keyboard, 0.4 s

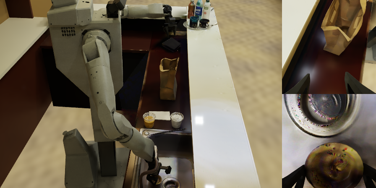R 88 1460 1222, 15 99 -5, -29 0 -96, 79. L 237 948 2194, 13 71 -69, -98 0 -18, 50. Base. Head -6 57. Camera 1495, 0 56 83, 100 0 0

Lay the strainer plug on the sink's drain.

R> d35 r10 s11 k1 e14 x5 L> x1
